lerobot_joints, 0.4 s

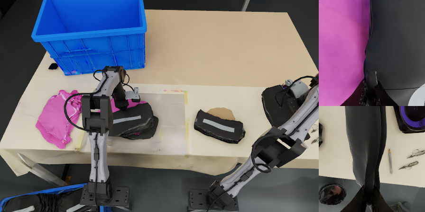R joints -45 121 139 -91 0 -61, 315 -540 249, 20 -21 -96, 25 -93 25, 9. L joints -2 136 117 -80 5 70, 420 204 39, -17 -8 -98, -93 -31 19, 9. Camera -91 -5 914, 52 2 -85, 4 -100 0
{"right_j1.pos": -44.7, "right_j2.pos": 121.1, "right_j3.pos": 139.3, "right_j4.pos": -91.1, "right_j5.pos": 0.4, "right_j6.pos": -61.3, "right_grip.pos": 9, "left_j1.pos": -1.9, "left_j2.pos": 136.4, "left_j3.pos": 116.9, "left_j4.pos": -79.9, "left_j5.pos": 4.9, "left_j6.pos": 69.5, "left_grip.pos": 10}

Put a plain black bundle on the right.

{"right_j1.pos": -44.7, "right_j2.pos": 121.1, "right_j3.pos": 139.3, "right_j4.pos": -91.1, "right_j5.pos": 0.4, "right_j6.pos": -61.3, "right_grip.pos": 0, "left_j1.pos": -4.1, "left_j2.pos": 125.2, "left_j3.pos": 109.1, "left_j4.pos": -76.6, "left_j5.pos": 1.3, "left_j6.pos": 66.4, "left_grip.pos": 0}
